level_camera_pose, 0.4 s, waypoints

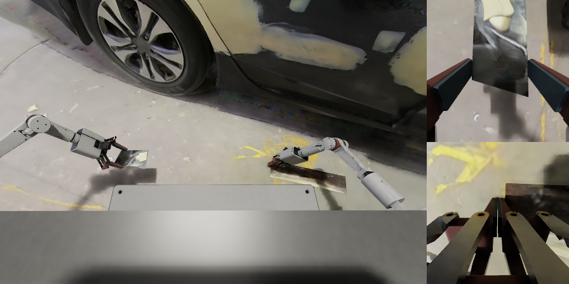R 285 941 384, -43 90 11, 88 44 -19, 1. L -371 767 341, 50 87 1, 0 1 -100, 71. Base. Camera 958, 0 88 48, 100 0 0
R571735346457590511588544481001 L407692335550587501500501400071 B500500500

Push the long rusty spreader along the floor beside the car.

R577735346457590510587544479002 L407692335550587501500501400030 B500500499
